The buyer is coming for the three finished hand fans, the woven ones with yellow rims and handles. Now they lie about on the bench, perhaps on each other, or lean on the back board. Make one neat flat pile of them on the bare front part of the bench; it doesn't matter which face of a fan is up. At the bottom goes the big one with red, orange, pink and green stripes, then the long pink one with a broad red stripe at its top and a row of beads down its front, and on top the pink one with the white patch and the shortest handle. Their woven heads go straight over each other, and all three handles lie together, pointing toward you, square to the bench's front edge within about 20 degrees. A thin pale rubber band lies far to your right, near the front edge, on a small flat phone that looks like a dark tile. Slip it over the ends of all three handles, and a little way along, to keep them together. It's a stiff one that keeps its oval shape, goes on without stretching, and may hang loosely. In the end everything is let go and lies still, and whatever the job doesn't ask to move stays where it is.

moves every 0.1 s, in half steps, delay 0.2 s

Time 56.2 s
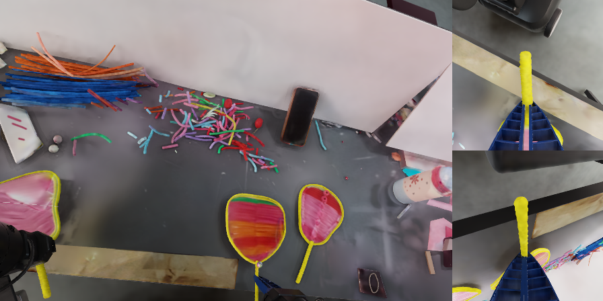C562 R587706256471580553408462506000e629617162 L467701261526597498410523464005e434589216

R513504493500508500500
R510502495
hold
hold
hold
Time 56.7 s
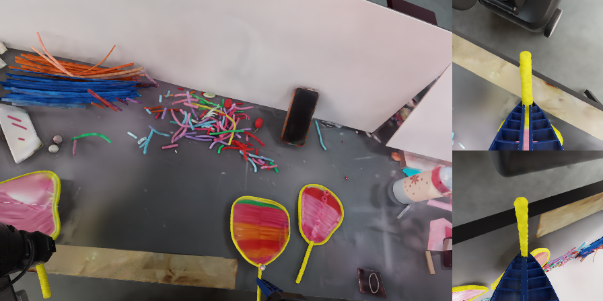C562 R589706254473580554408462510000e623615159 L467701261526597498410523464005e434589216

hold
R502506500500500502500
R502510496502500504500
R505520492505500508500
R505528490507502511500
R501528490504500506500e513506509
R497526492e496508506
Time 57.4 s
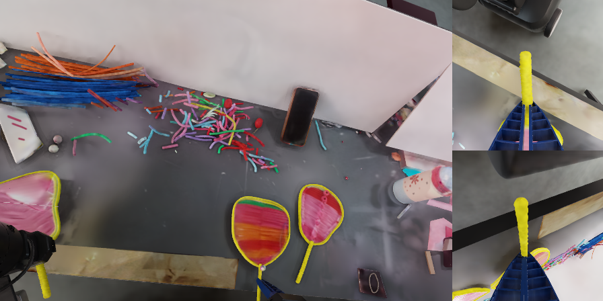C562 R590709254470577557410457510000e626615160 L467701261526597498410523464005e434589216

R498512500
hold
R500500500500500500518
R500502500500500500518
R500500500500500500512
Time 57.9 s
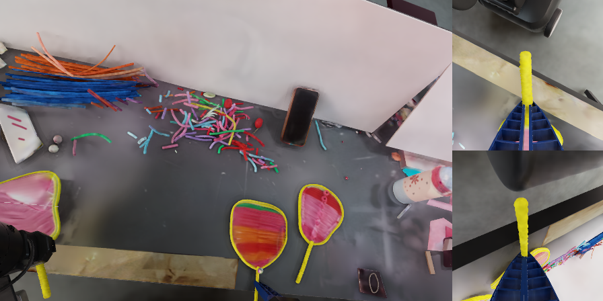C562 R590712253469576558411456509003e628616161 L467701261526597498410523464005e434589216

hold
R504492494
R507486487
R516472477
R522458472
